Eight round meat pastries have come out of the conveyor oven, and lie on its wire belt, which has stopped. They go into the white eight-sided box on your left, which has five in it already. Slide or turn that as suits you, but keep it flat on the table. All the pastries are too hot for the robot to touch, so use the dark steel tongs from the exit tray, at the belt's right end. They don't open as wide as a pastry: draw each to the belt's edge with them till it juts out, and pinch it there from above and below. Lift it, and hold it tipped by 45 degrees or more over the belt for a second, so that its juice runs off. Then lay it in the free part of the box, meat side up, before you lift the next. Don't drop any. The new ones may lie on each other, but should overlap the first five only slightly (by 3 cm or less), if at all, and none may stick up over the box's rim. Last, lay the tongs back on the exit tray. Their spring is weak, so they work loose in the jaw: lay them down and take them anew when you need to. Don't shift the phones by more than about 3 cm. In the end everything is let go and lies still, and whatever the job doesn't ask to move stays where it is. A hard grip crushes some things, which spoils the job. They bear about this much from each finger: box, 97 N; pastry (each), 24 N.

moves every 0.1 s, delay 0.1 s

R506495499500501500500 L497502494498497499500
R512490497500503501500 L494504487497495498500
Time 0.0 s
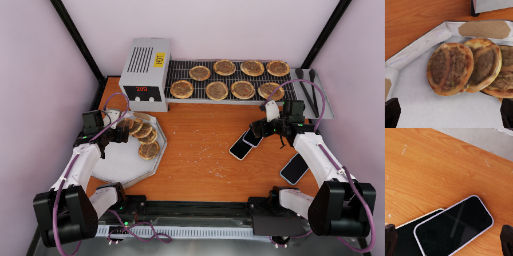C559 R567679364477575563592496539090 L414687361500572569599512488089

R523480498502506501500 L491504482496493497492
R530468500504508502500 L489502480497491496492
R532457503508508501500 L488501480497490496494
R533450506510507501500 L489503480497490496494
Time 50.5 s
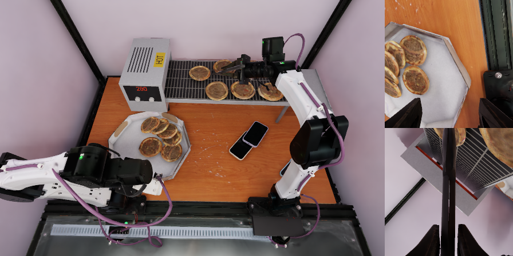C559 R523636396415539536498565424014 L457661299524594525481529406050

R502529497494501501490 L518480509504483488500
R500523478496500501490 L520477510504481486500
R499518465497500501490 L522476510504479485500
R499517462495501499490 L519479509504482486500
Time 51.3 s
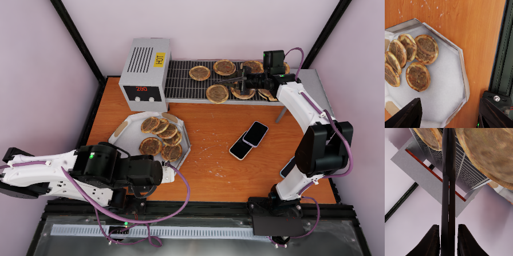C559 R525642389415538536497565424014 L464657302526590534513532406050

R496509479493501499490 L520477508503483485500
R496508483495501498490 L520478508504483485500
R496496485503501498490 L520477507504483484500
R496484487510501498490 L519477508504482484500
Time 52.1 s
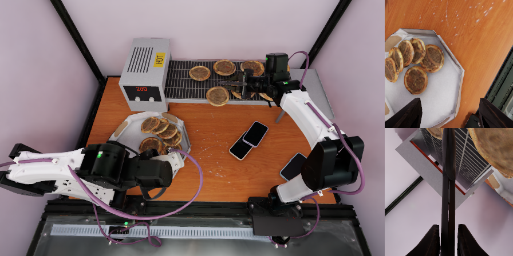C559 R525638383416536541496570429014 L473651304531585543542528414050

R486495474526521493490 L519476506503483482500
R487497476526523493490 L519476507503483482500
R490496481526525494490 L519476507503483482500
R493496483526527495490 L519476507503483481500
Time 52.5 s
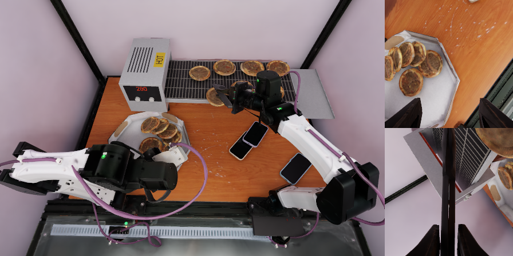C559 R518637372424533555497584446014 L477648304533582547556523421050

R496498483525528497490 L518476506503484481500
R498498481524528498490 L518475505503484481500
R500497481524528498490 L518475505502484481500
R502495481524528499490 L519475505502484481500
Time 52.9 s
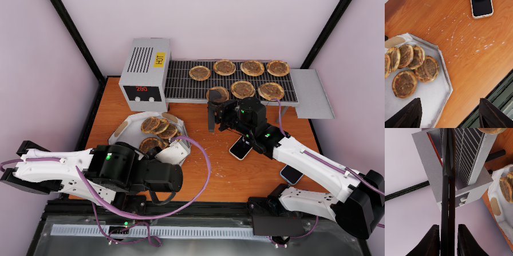C559 R509642360436527572498593463014 L482645305536577552570515430050

R502496480523527500490 L519477506502483480500
R503498480522526501490 L519479506503483480500
R503504483519522502490 L520489509503480481500
R504513486515518501490 L521497511503478483500
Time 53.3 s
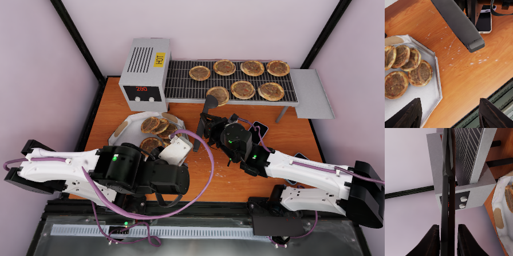C559 R503645350446515583498598481014 L487643306537573557580506440050

R509518491512515501490 L522508515503479486495
R512516494509512501490 L521516517503481489495
R512514496508509501490 L518519518504483492500
R511510496506507501490 L515516517504485494500
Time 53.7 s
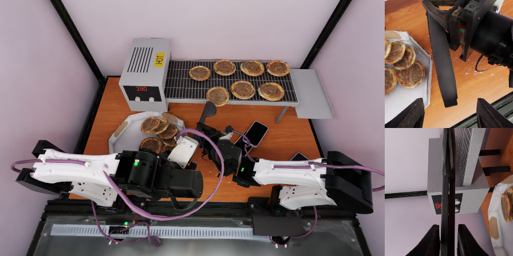C559 R501653347453509588500599490014 L493648308533571562589499454046

R510506496505506501490 L512510516505490494500
R510503497504505501490 L509506516505493494500
R510501497503505501490 L505503517505495495500
R510503498502505500490 L505500516505497496500
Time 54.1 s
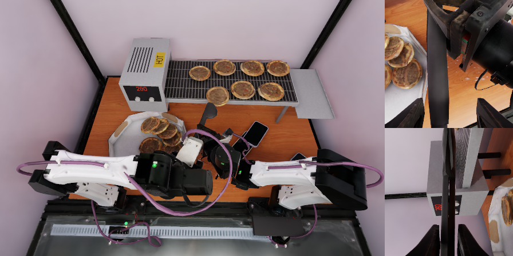C559 R501654346455506589499600493014 L497654311529571564592497462046

R510505497501504500490 L504498513505498497500
R509506497501504499490 L502499511505498498495
R508505497501503499490 L500500510505498499495
R506502499 L498501511504498500500
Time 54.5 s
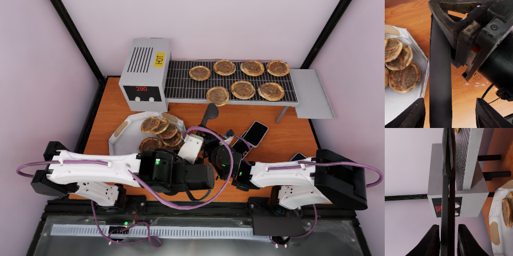C559 R502655346457505590499600494014 L498656314529570565593496464042

R503500500 L498500510504498500500
L498497508504499499500
L499496505504499499500
L499496504504499499500
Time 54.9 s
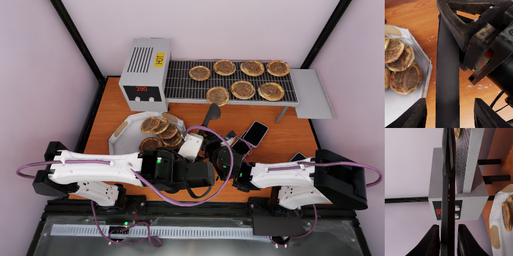C559 R504655346459504591499600495014 L497657315527570566594497465041

L499494504504499499500
L499494504504499499500
L499495504504499499500
L499495503503499499500
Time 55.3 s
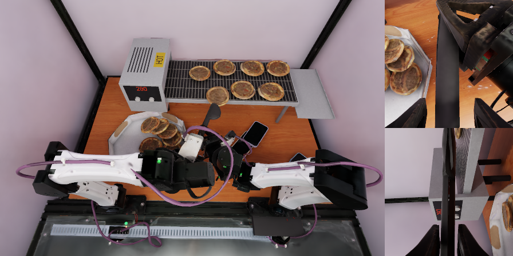C559 R504655346459504591499600495014 L498657316527570566594497465041

L499496502
L499497501
L499498500
hold
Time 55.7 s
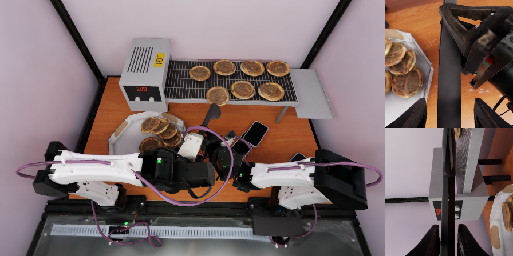C559 R504655346459504591499600495014 L497656317527568568594497466041

hold
hold
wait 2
R500501500500500500505 L500501499500501500495
L500501500500500500495
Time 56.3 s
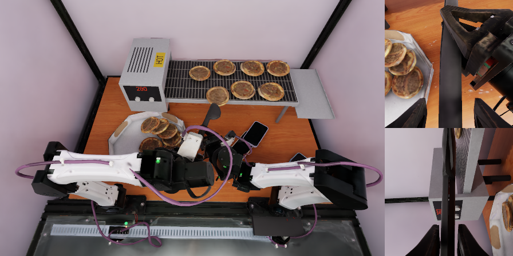C559 R504655346459504591499600495014 L497656317527567569594497466040

L500501500500500500490
L501500500500500500490
L501500500500500500490
L501500500500500500490
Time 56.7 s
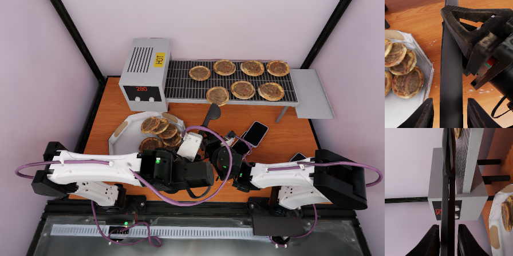C559 R504655346459504591499600495014 L497656317527567569594497466027

L501500500500500500490
L501500500500500500490
L500500500500500500491
L500500500500500500495
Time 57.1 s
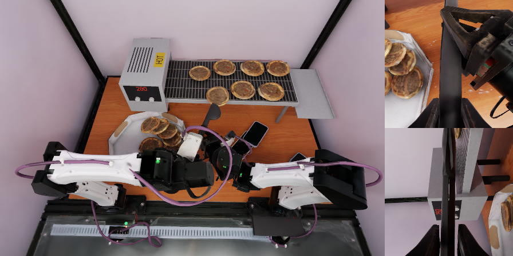C559 R504655346459505591499600495014 L497656317528567569594497466018

L500500500500500500495
R500500501500500500514 L500500500500500500495
R500500501500500501509 L501500500500500500505
R500503502500500501540 L501500499
